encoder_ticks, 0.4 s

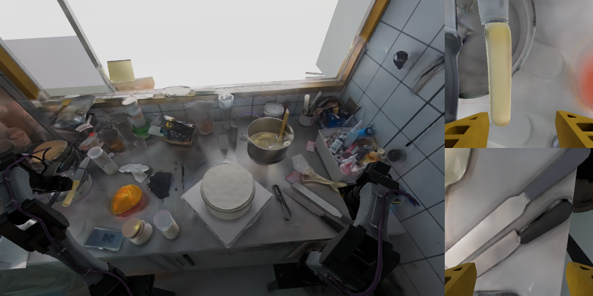R joints -44 79 68 -66 4 45, 193 -540 168, 13 -21 -97, -99 -3 -13, 64. L joints 43 124 124 -77 11 38, 363 633 175, 30 1 -96, 6 -100 1, 47. Camera -75 -54 880, 65 -2 -76, -7 -100 -3
1548,2943,2826,1302,2090,2554,64,2538,3460,3455,1176,2175,2481,47

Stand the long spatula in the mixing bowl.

1466,3048,2823,1343,2124,2734,59,2538,3460,3455,1176,2175,2481,48
